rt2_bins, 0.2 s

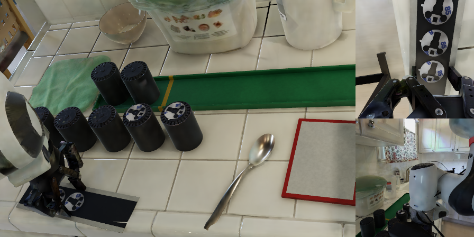R 397 356 12, 0 0 -100, 99 -12 0, 56. Camera 0 -202 708, 60 39 -70, 24 -92 -31

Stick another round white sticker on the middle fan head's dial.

0 127 127 129 128 128 128 210
